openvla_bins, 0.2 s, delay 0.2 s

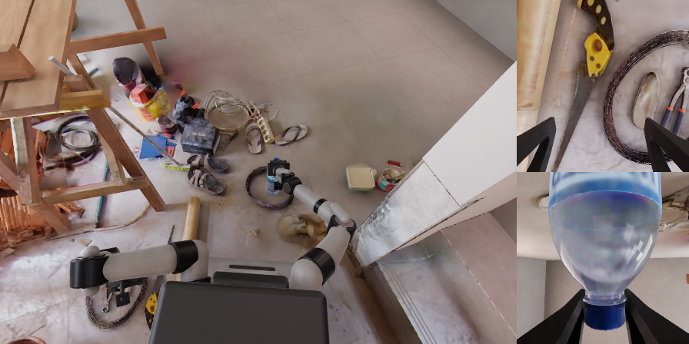R 91 -50 1334, -4 -43 90, -100 2 -4, 32. L -509 462 1089, 3 70 72, -96 22 -18, 73. Camera 1415, 3 -52 -85

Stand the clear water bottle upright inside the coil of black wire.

128 129 129 128 128 128 0 128 128 128 128 128 128 212
